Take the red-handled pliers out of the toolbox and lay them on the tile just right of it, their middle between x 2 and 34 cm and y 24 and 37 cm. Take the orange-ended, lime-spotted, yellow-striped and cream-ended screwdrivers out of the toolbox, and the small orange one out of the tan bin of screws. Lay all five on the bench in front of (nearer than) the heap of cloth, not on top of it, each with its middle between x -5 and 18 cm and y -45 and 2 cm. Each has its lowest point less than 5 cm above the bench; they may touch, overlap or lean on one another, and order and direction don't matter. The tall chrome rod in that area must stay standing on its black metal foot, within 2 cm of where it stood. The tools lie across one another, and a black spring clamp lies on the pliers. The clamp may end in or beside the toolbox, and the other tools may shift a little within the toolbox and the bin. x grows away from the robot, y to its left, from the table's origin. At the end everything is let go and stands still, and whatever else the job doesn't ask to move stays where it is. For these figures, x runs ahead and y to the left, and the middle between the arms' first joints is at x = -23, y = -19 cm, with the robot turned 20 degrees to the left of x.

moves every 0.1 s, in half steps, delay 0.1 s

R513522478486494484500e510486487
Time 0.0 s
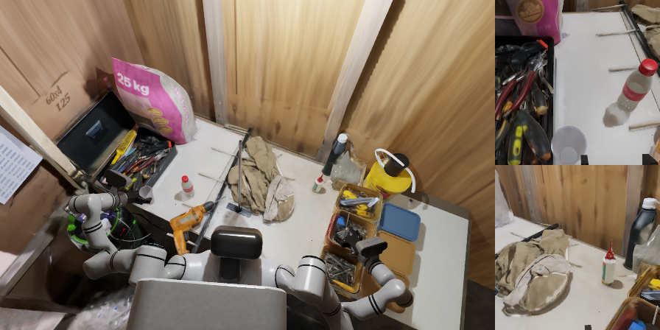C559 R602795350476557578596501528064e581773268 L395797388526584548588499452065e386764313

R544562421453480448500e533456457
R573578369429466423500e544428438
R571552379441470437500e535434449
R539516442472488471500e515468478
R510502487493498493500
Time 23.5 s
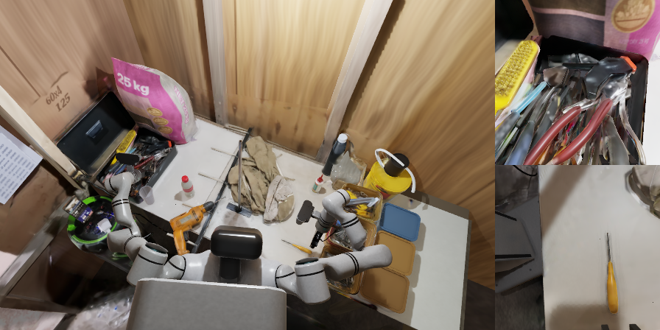C559 R575815343493598484544517588027e605750313 L384820433502579562599506489024e399767333

L500504498
L499508496
L499508496
L499508496
L501510494499498492490
L501512492498494484490
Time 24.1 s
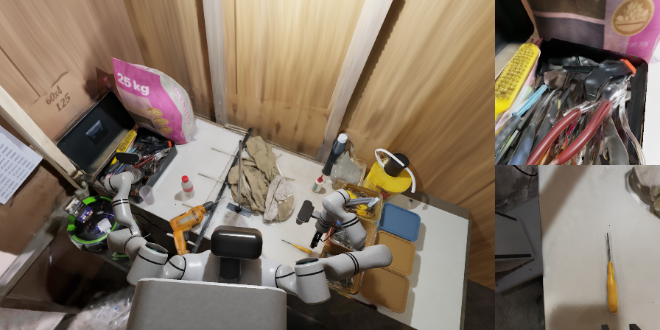C559 R575815343493598484544517588027e605750313 L384820433504578562599503490024e399767334

L501514490498494482490
L501516490499494476490
L501516490498490470490
L503514490496490468490
L503512490496490468490
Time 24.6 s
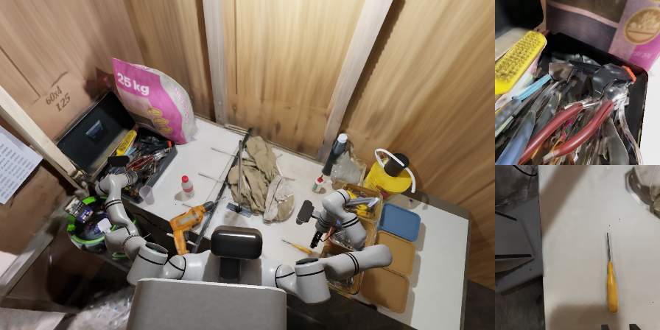C559 R575815343493598484544517588027e605750313 L384821433517575564598479498024e397765334

L503510490496494482490
L501510492496500497490
L501512492
L501512492
L501510490
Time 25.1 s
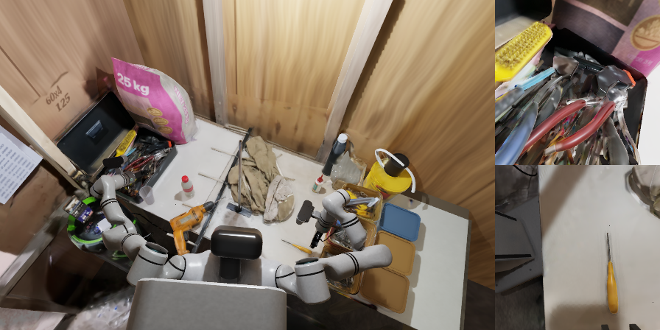C559 R575815343493598484544517588027e605750313 L385821433521573565596472501024e396763336

L503510490
L501510492
L501510492
L501506494
L502502498
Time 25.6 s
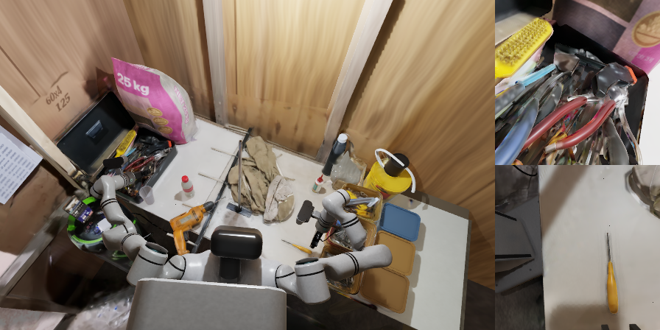C559 R575815343493598484544517588027e605750313 L384822432521574564596472501024e396763335

L502502498
L502502498
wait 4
L501502496
L501500492
L501500492
L501500494
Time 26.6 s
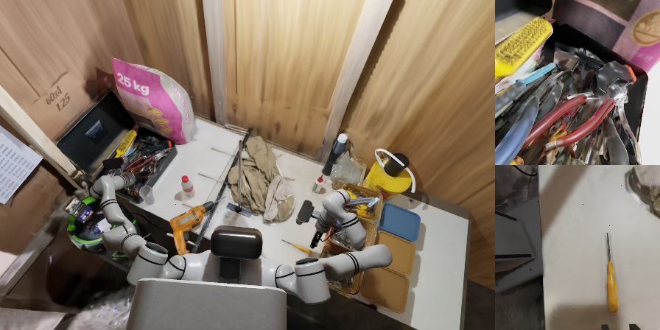C559 R575815343493598484544517588027e605750313 L384822431521574563596472501024e396764335

L501500494
L501498494
L499498492
L499498492
L499498494
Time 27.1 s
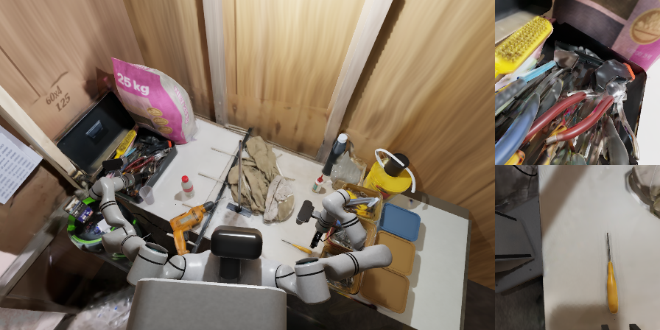C559 R575815343493598484544517588027e605750313 L384821429521574564596472501024e396765333

L499498492
L499498490
L499498490
L499500492
L499500494
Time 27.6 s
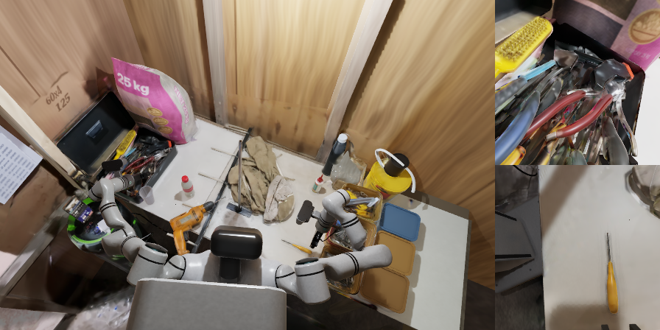C559 R575815343493598484544517588027e605750313 L384821428521574564596472501024e396766332

L499500496
hold
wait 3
L499500490
L498498482
L497496474
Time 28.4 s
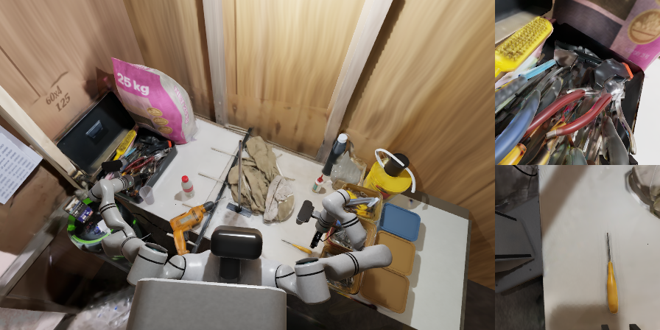C559 R575815343493598484544517588027e605750313 L384820427521574564596472501024e396766331

L496498468
L496502458498500498490
L500500500
L500500500500500500490
L502494512
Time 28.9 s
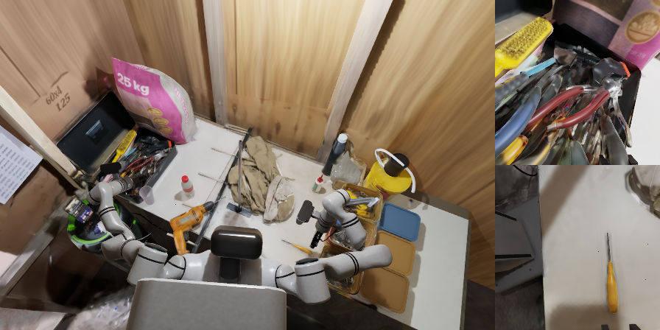C559 R575815343493598484544517588027e605750313 L385819425521573565596472501024e396768328

L502496512
L502496512
L502492512
L502492512
L503488508502498500490
L503484504498494500490
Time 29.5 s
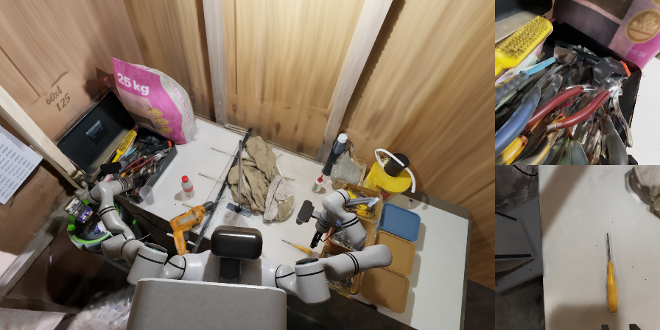C559 R575815343493598484544517588027e605750313 L385819425521574564596471502024e396768329

L502482498
L501486492498498502490
L500500500500500500490
L500500500500500500490
hold
